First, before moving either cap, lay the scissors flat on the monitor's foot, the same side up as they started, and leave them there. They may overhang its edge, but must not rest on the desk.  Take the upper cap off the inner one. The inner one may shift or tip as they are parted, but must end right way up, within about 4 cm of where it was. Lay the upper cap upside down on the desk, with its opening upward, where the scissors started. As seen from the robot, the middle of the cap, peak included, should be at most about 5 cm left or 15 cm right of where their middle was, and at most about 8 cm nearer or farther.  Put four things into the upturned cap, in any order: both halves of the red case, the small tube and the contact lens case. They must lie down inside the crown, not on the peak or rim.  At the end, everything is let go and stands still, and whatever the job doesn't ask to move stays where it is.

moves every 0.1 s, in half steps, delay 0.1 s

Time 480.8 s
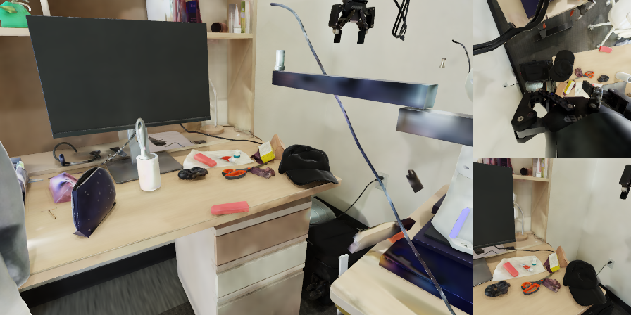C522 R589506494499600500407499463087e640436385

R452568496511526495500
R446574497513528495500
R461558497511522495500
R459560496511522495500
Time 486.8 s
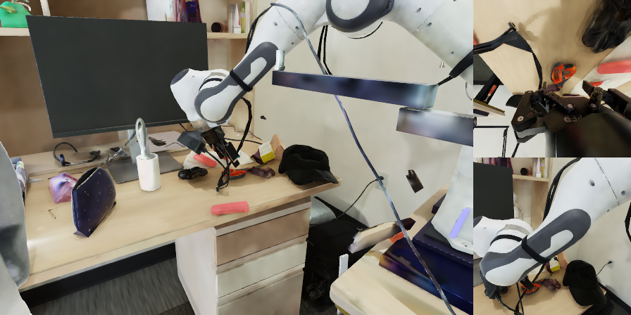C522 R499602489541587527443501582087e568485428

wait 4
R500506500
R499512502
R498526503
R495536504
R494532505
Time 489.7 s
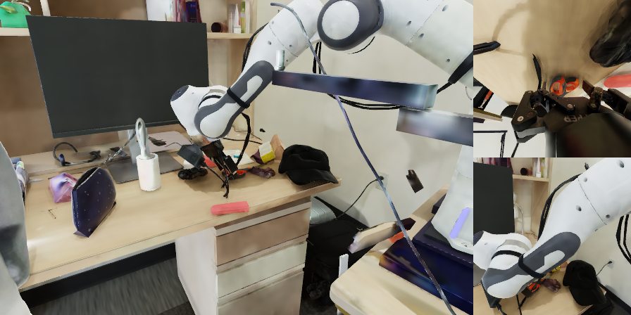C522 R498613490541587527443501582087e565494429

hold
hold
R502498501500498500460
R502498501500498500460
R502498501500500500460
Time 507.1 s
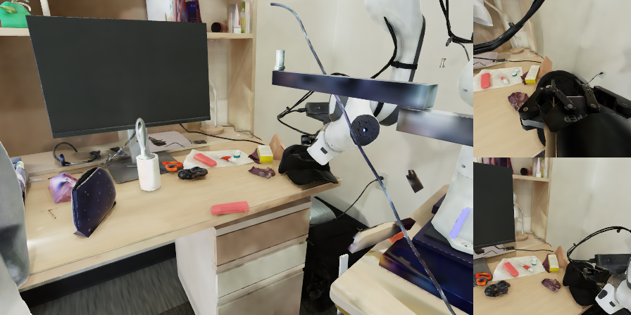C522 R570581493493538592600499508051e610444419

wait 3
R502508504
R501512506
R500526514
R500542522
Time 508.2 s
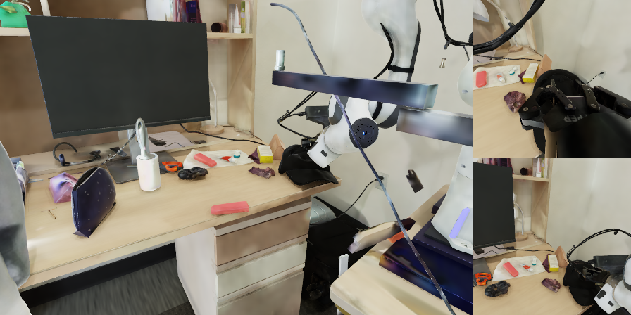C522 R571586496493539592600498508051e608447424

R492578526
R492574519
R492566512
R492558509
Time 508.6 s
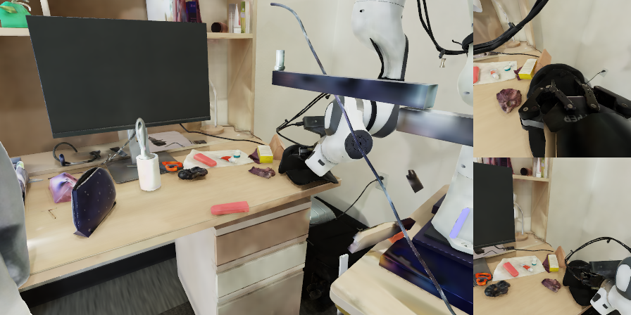C522 R571594499493540592600498508051e605453432

R491548506
R492542504
R494538501
R496534502
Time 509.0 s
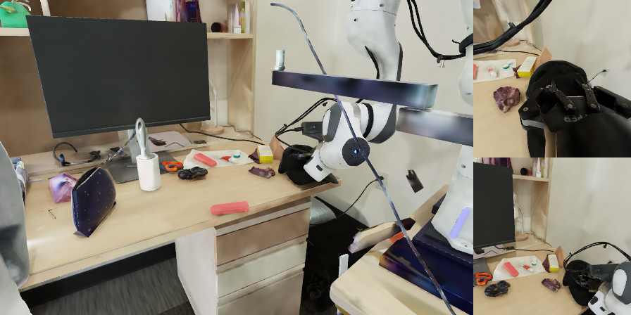C522 R570598500493539592600497508051e603456436

R497530501
R497528501
R497528501502500504460
R497528501502500504460
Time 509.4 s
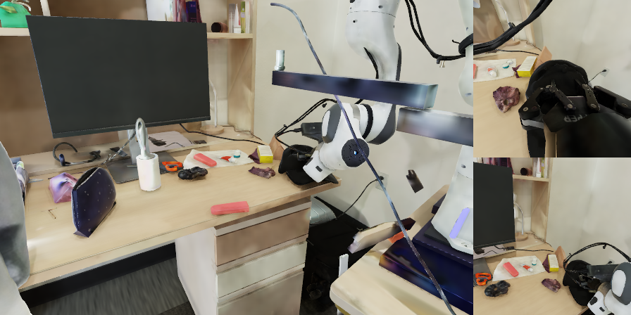C522 R570598500493538592600498508050e603457437

R498528499501502503460
R499524497499502502461
R499516497499500502469
R499508497499500502469
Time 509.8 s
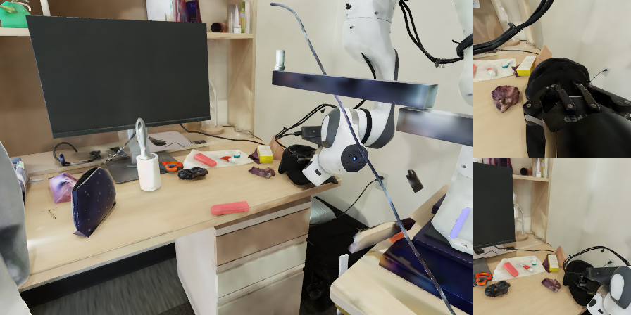C522 R570601500493537592600499508031e601460439

R499502497499500502469
hold
R499496497
R499496497
R499496497
R499490497
R499484497
R499470497
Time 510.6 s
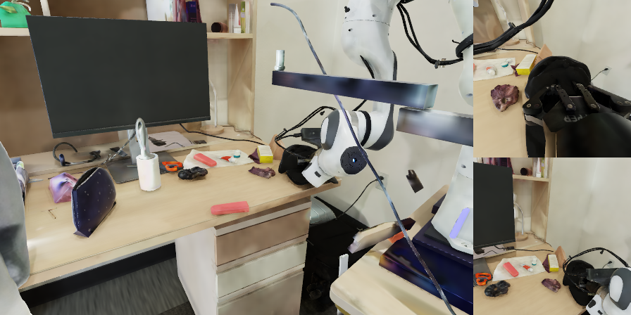C522 R569602500493538592600499508031e601460440

R499454497
R502432497
R503414495
R507392493
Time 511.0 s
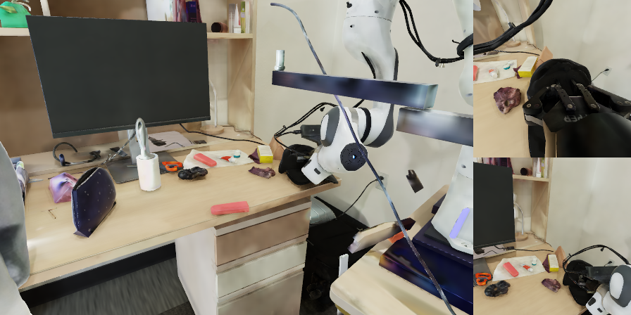C522 R569599501492538592600501508031e602458437

R507376493
R510372492502500494490
R513370492503500492490
R517388493503500492490
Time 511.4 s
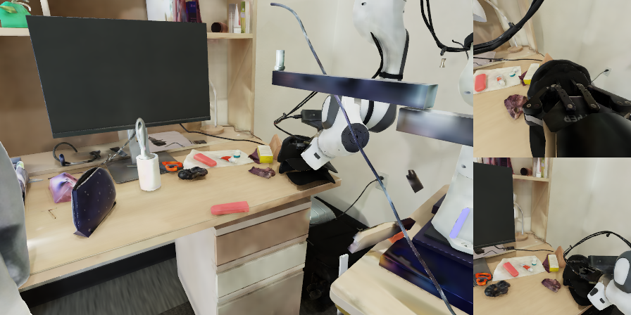C522 R567587501492539592600503508031e607449427

R519406494503500492490
R521432495504500491490
R519452496504500491490
R519468496504500491490
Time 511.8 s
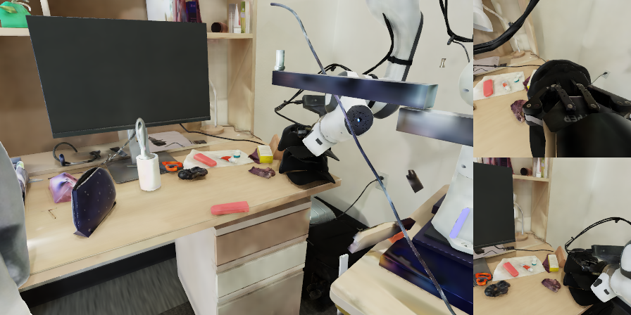C522 R567578500491539592600503508031e611443418

R517474497501500491490
R514474500503500492490
R513472502503500492490
R512474501503502492490
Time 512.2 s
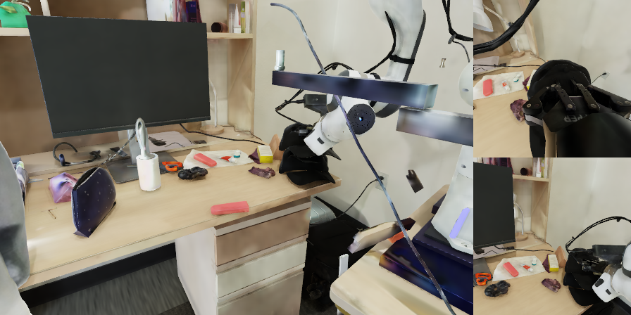C522 R568577500492539592600502508031e612442416

R510480500
R506488499
R503496499
hold
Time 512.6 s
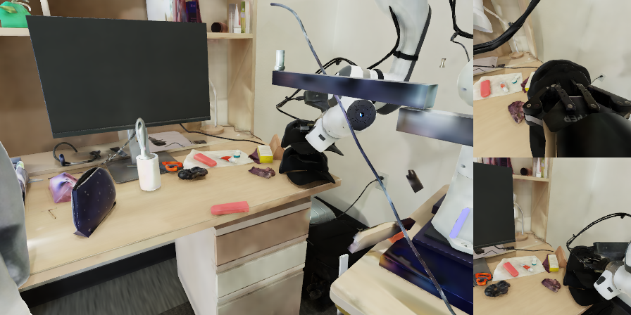C522 R569574500493538592600499508031e614441414

R499504502
R497506501
R497506501
R497504501
R496504502
R496504502
R496504502
R496504502
R492502502498500506490
R487500501498502510490
R478492500500504522490
R468484500497506532490
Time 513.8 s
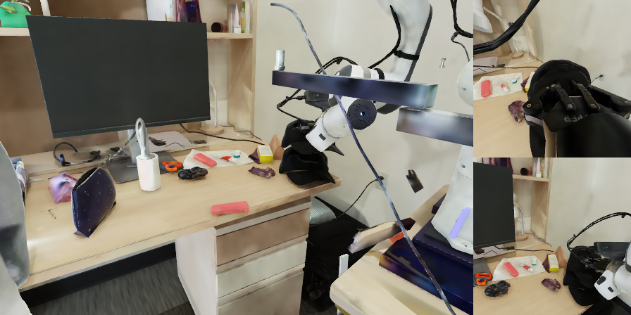C522 R569573499493538592600501507031e614441413

R458474498498510542490
R451466497498512552490
R446458497498512555490
R446454494499512558490
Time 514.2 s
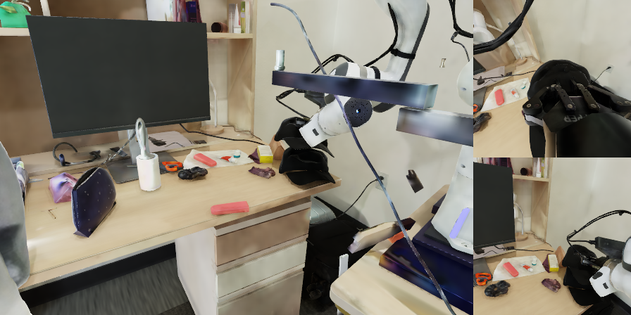C522 R564572499491538592598519502031e614441412

R447454492498514559490
R446456490498514559490
R446462490497512561490
R448468488495512560490
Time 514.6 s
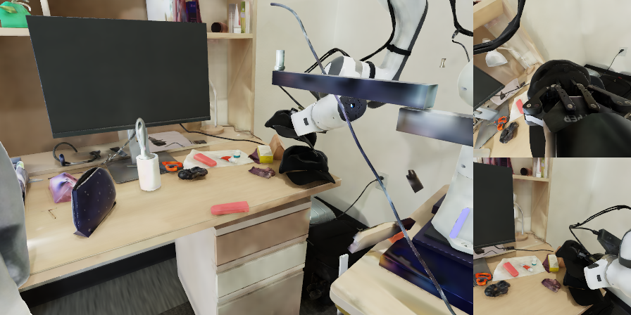C522 R557567499487536592589545495031e614440410

R450478487493512559490
R452484489493512559490
R453488487493512559490
R452492489491512559490
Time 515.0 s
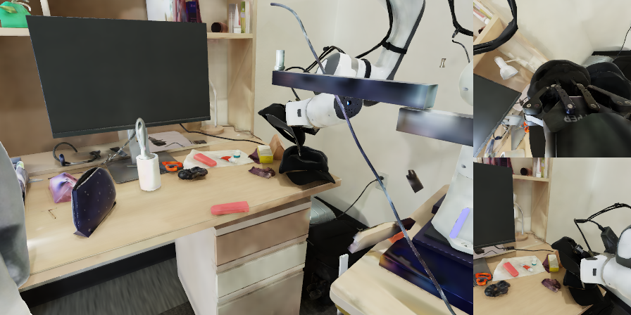C522 R550564497482535592573567488031e613440409

R452494489491512559490
R451496490491512559490
R448500491491510559490
R448504491492510558490
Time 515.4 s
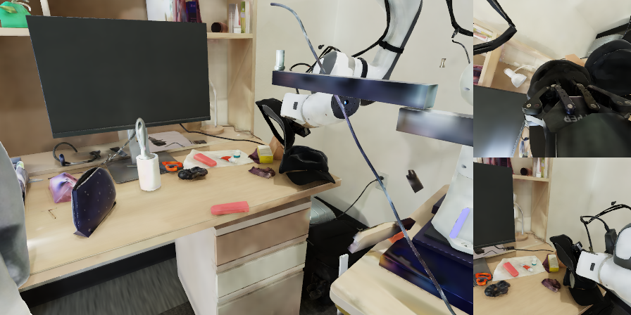C522 R544563495479534591550584480031e613440408

R449506494492510558490
R447506495492510558490
R449506496492510558490
R451508497492510558490
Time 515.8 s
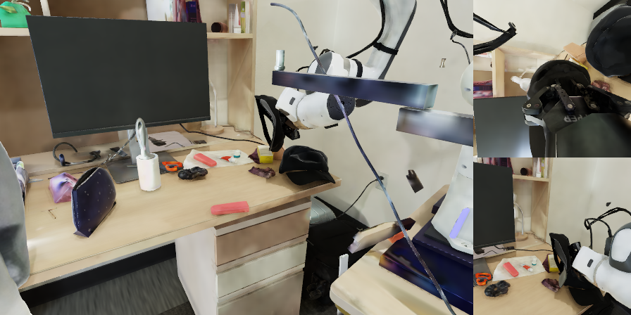C522 R539564493475535591525593471031e611441410

R452508499492508558490
R452510499491508559490
R452510499491508559490
R451510497491508559490
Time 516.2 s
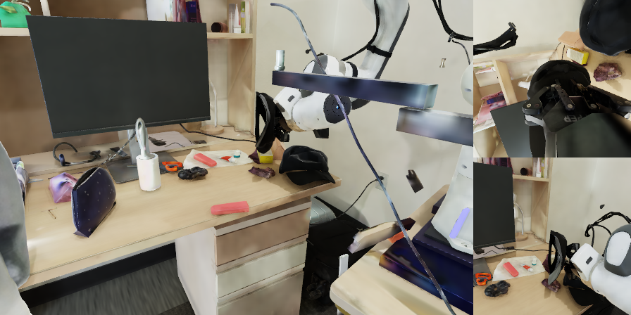C522 R534565492471534590497593464031e609442413

R451510497491508559490
R451512497489508558490
R451512497489508558490
R452514499489508558490
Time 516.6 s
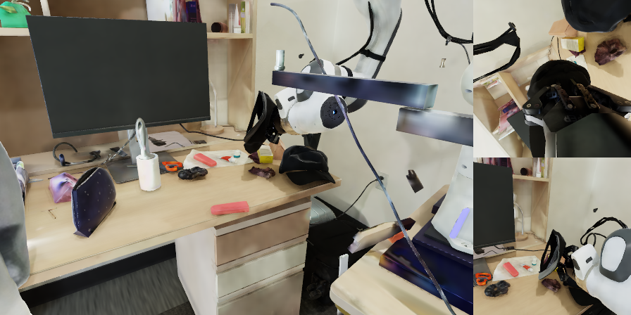C522 R528567491468532589470586458031e607444416

R455518498487508557490
R458522500487508557490
R462528503486508556490
R463530504483506556490
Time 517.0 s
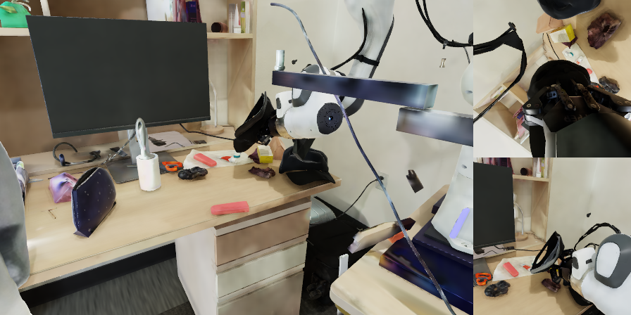C522 R524569491464530588447571454031e605446420

R465534505483506556490
R468534507483506556490
R470536508483506556490
R473538508481506555490
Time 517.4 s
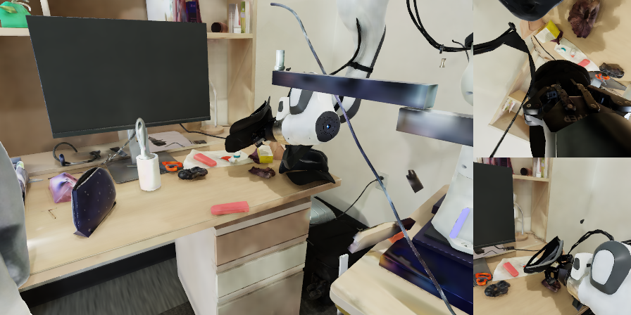C522 R520573490460529587429550450031e602449424

R471538507481506555490
R471538507480506557490
R472544505484504552490
R475552505485504546490
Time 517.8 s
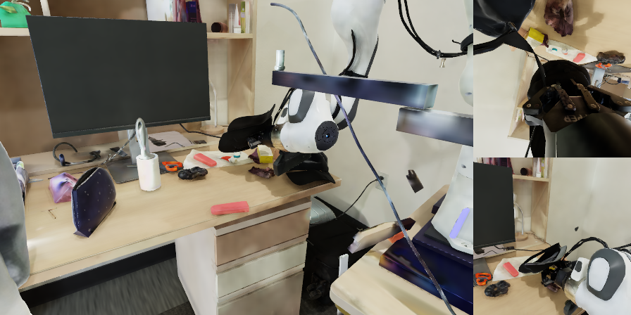C522 R517578491456528585417524449031e600454430

R479558505490502535490
R483560503495502525490e487566571
R488554504497500518490e490564566
R489542505498500513490
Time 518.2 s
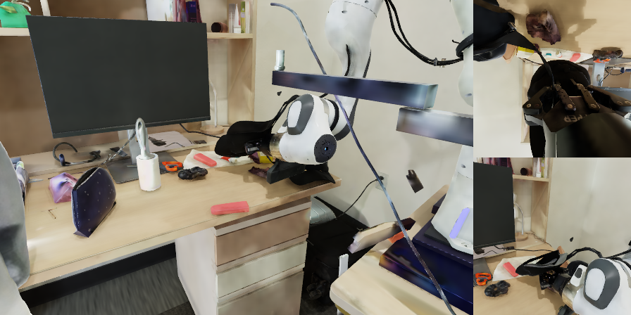C522 R515585491454526585414509450031e598460437

R491536503500500510490
R489526502502500508490
R488522499502498508490
R490522498503498507490e500536534
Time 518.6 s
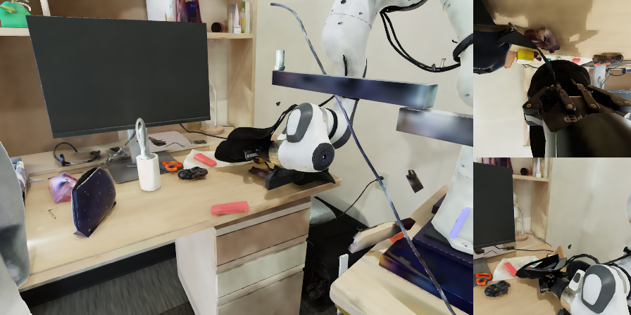C522 R515590492454527585413506451031e598465443

R492520497503498507490e503536534
R496520499503498507490
R497522501504498505490
R496516499505498503514
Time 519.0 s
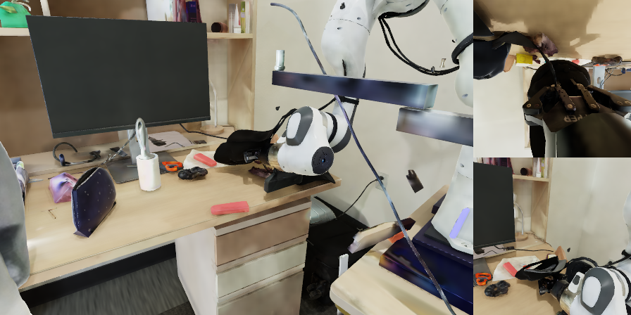C522 R515592492453527584413504451031e598468445

R492510497505498503513
R492506497505498503513
R492502497505496503507
R492502497505496503500
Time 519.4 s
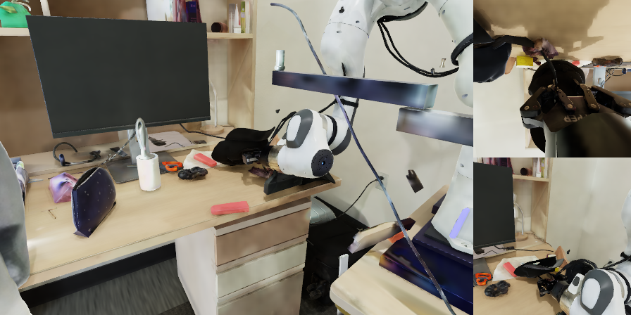C522 R515594492453526585413504451044e598469447

R497504498
R498506499
R500506500
hold
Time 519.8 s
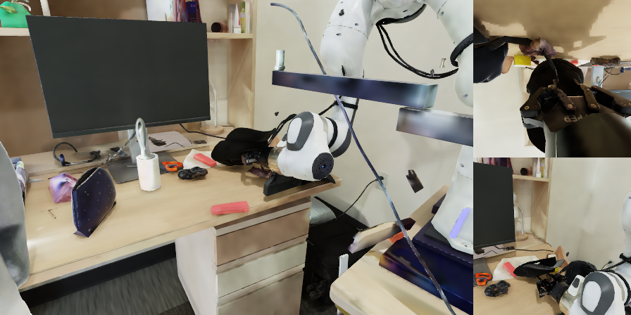C522 R514594491452524584414504450044e598470448

hold
R502498504
R502498504
hold
